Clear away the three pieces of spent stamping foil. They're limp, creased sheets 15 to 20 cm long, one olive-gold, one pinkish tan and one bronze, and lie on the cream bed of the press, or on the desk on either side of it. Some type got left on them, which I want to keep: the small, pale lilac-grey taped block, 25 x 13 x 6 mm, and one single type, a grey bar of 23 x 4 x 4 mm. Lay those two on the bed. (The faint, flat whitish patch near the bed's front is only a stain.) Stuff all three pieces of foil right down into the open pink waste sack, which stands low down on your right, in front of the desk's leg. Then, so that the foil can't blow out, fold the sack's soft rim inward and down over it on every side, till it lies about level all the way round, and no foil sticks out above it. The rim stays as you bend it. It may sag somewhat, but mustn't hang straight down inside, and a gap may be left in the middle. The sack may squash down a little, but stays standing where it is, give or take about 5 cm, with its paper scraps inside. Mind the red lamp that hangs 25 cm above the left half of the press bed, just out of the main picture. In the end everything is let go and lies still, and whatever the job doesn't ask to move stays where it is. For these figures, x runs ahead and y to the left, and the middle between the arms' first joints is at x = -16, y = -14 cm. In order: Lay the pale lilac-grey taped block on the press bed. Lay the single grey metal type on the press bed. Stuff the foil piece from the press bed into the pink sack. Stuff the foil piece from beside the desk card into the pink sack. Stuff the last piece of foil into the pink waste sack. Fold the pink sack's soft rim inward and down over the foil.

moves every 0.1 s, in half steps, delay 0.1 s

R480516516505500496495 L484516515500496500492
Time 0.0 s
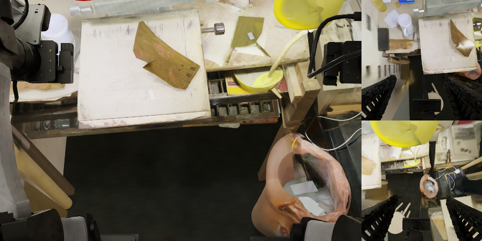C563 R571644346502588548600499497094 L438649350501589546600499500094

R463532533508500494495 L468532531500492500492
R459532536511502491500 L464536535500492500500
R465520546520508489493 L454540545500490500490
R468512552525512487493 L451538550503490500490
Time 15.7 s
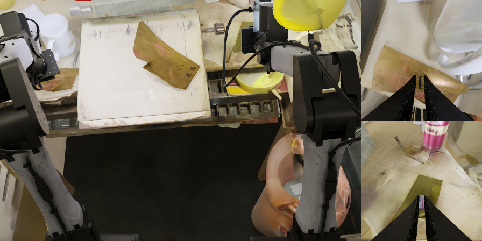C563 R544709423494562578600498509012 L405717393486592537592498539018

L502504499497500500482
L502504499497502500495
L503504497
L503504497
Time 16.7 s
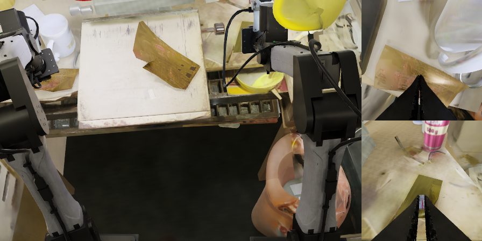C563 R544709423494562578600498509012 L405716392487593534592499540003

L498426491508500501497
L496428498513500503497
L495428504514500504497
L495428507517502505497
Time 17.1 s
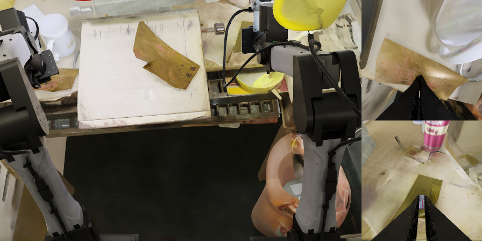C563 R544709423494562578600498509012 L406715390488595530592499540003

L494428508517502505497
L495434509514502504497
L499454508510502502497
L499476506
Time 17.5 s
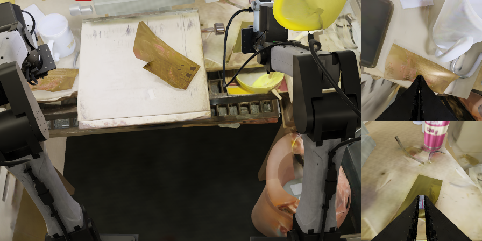C563 R544709423494562578600498509012 L405708391486593535592499539003

L502496499
hold
hold
hold
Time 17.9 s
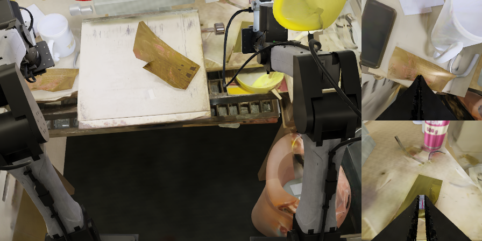C563 R544709423494562578600498509012 L405706391486592536592499539003

L511482478500504500497
L523464458500506500497
L526460453500506500497
L531460443499508498497
L535470438495510497497
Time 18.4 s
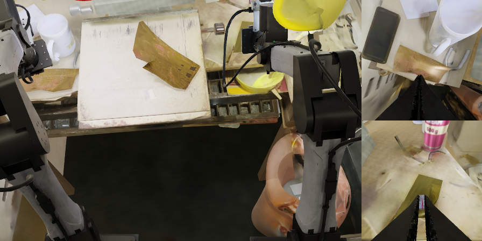C563 R544709423494562578600498509012 L407698387485591539593499537003

L540476426492510496497
L531490443492508496497
R486496483500502500490 L538490446492508496497
R474490465500504500490 L547492444492510496497
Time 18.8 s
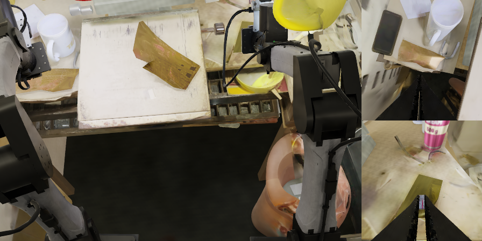C563 R544709423494562578600498509012 L410690379486590540594500534003

R461486449500506500490 L560490431491512495497
R473478455503506500490 L548492448492510496497
R476448458508506501490 L555498453493510495497
R478430454511506501490 L565510453492510496497
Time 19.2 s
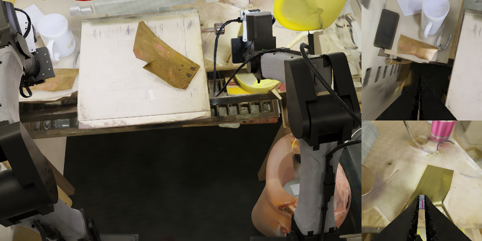C563 R537712417495566575600497509012 L417684371487590541596500530003

R471426439510506500490 L580514443489510496497
R475440453508504501490 L560512456492506496497
R477446449506504501490 L555510460493502498497
R485454440502504499490 L558518458490500498497
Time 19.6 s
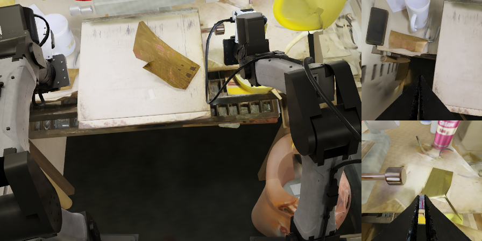C563 R531703411495562578599496509012 L428681365492590542598499521003

R484452423500502497490 L575520449490502498497
R485456440 L552518460492500499497
R488452440503498500490 L543526465493496501497
R490454434500498500490 L544538469491496502497
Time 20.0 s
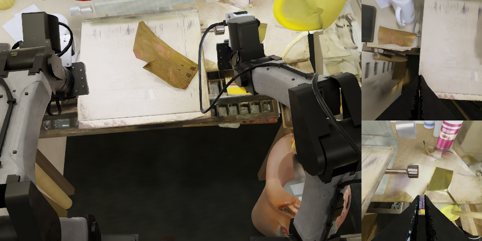C563 R526697403494561579599495511012 L440680359496591542599498516003

R485456419497496500490 L555546466491496502497
R477444415498494501490 L541546477494496502497
R480444416498494501490 L515546490497490503497
R486452413498494501490 L503548503498488504497
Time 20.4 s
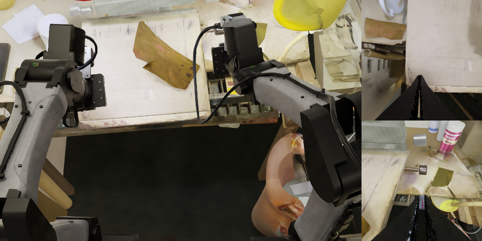C563 R522689393490561579599496515012 L449685354498592539599498512003

R488458412496494501490 L498546510501490504497
R489462411496494501490 L496542514503492503497
R489462414496494501490 L494540515503492503497
R474476421494496499490 L494532515503494503497
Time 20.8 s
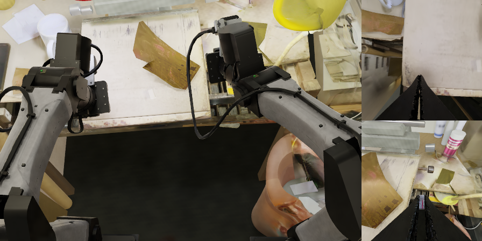C563 R517679382485560579598497521012 L449689353496593538599498514003

R457488429494498499490 L494524512503494503497
R450500435493500498490 L494522512501494504497
R447502448496504498490 L495522509500494503519
R446494459500508500490 L494522508500494503519
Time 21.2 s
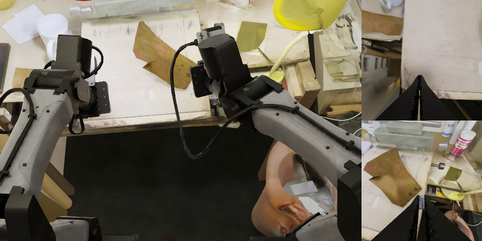C563 R506677371481562576596497527012 L449690354496592539599498515005

R441488468501510502490 L495522507500494503514
R436492475501510502490 L494502505498494504500
R437502477500512500490 L494480502
R439506475499512498490 L494460502
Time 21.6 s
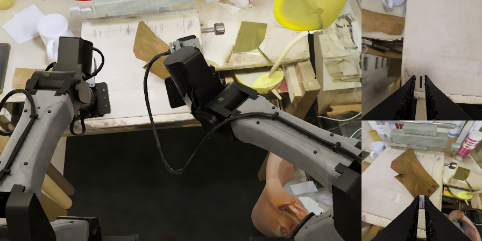C563 R493675364479561576596498528012 L449691354495592539599499517020

R439506475500512500490 L484446500
R437504477502512499490 L474444493497496500500
R439506475502512499490 L466452484493496498500
R445526483500510497490 L456468487491486495500
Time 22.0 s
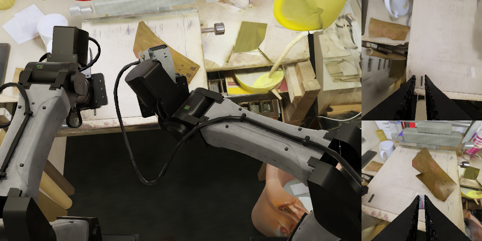C563 R479676359479561576596498528012 L447684356493591542598499519020

R454546491500510497490 L454480494492480491500
R466556497500510497490 L460492499493478488500
R474552503502510499490 L453500505492470484500
R478536508505508503490 L448500512494462479500
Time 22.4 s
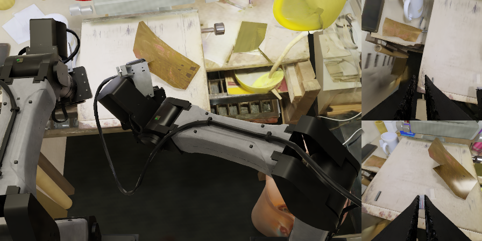C563 R471683356482564575596496527012 L439681356490591540596498528020

R485522513509508508490 L438498519495456478505
R491518515509508508490 L438500519497454477505
R496512511508506506516 L441502522497454477505
R504514507507506505516 L444506523497452477500
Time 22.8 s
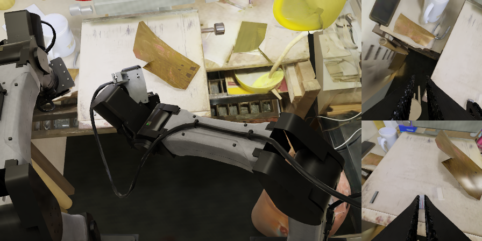C563 R468688357483563576597496525013 L427682360487592536586492551025

R508490504503506503514 L448510525498452476500
R513468500501506502500 L452516524498450476500
R526452497488514504500 L457522527503450475500
R536436494478522511500 L461526532508450475500
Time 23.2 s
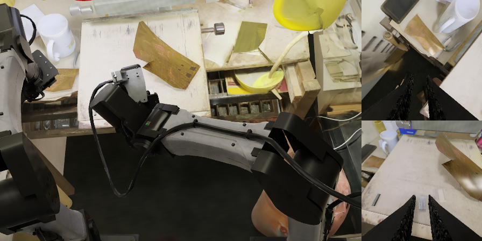C563 R467687357483563576597498524027 L418685364487594531570486571027

R552438497467530514500 L465532539512450477500
R567454494460532514500 L464534548516450479500
R583476504456532513505 L468540552516450479506
R588492506453532512505 L469548551516448479506
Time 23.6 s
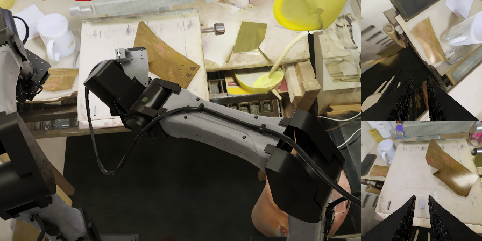C563 R470677360486570570599508512029 L412691369487594532549478585028

R586502507452530514505 L470552548516448479500
R580506507453528515500 L468556547514446479500
R576516508451528516500 L469560544514446479500
R573522507450526515500 L467560542514448479500
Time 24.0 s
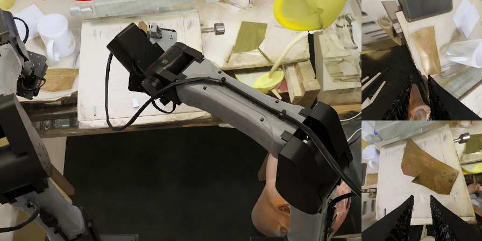C563 R480674365490580560599516495034 L408696375486593535528470591032

R567528510449526513500 L476540530510462484500
R565534507447526515500 L484524515507476489500
R546534493458518509500 L489514506504488492500
R544532487459516507506 L491512502502494493500
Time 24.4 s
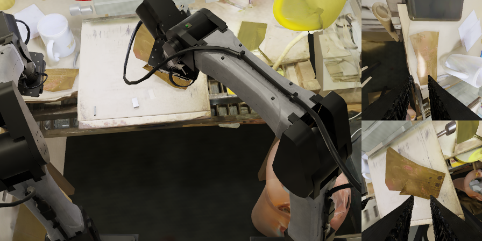C563 R492674373490589544594523475034 L405703380485592537507464593032

R538526487462514508506 L493512498501496494500
R536522494464514509500 L495514497498496494500
R535524492468512505500 L497514497
R531524488470510504500 L500514497
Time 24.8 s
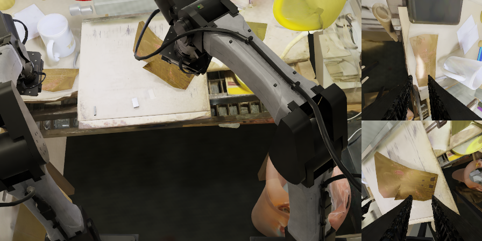C563 R497675375488593534590525465040 L403703380484591537504463593032

R526522484473508504500 L502506499
R525520487475508505500
R530520489475510505500
R527520488475510505500
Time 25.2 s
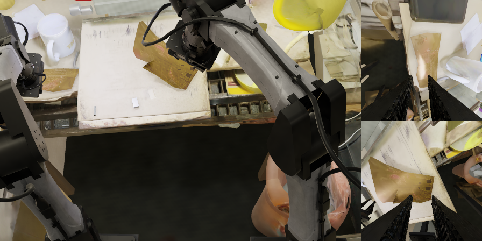C563 R499676377486595529588525460040 L404704380486592536503464593032

R525520490475508505500
R523520487477508503500
R517518483480506501500
R512518480482504500500
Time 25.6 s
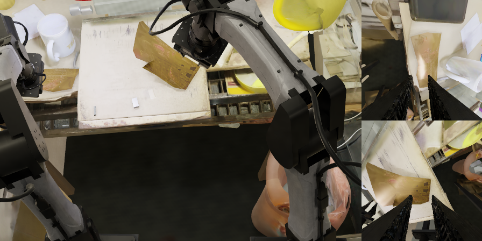C563 R502676378485596525586525455040 L404704380486592536503464593032

R510516481484502500500
R510518481484502500500
R510518481486502499500
R510516487489502499500
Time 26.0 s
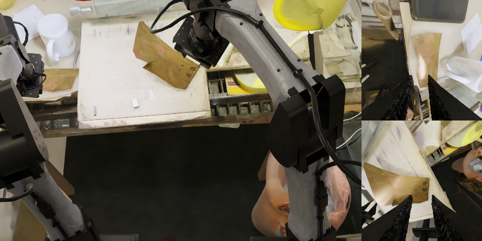C563 R502676377485596522586523454040 L404705380486592536503464593032

R507512489492502499500
R505508493
R502506496
R502504499
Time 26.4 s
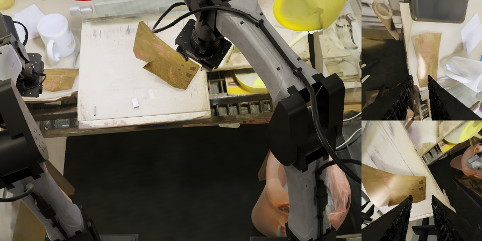C563 R504678376486597518585521452040 L404704380486592536503464593032

R502504499
hold
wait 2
R498524504496500493500 L507520505489496512500
R494546508491502486500 L512538511478492521500
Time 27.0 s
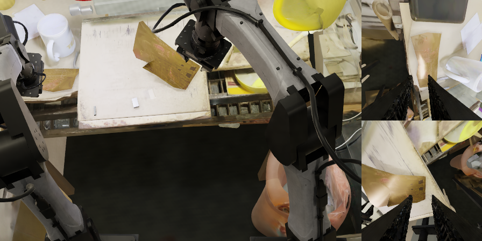C563 R504678376486597518585521452040 L403704380486592536503464593032

R494544508493502488500 L510538510478492521500
R496536508496502488500 L515542509475490523500
R498514507502500490500 L506534501476488525500
R498510507504500489500 L500532503477486526500
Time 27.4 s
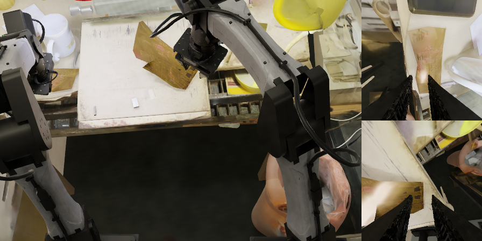C563 R503687377490599511585514449040 L405710383478594527503473596032

R498510507504500489500 L502526496481490521500
R495512507505498491500 L500522490485492517500
R495506507506498495500 L496518488490494513500
R495508507506498495500 L497520490493496511500
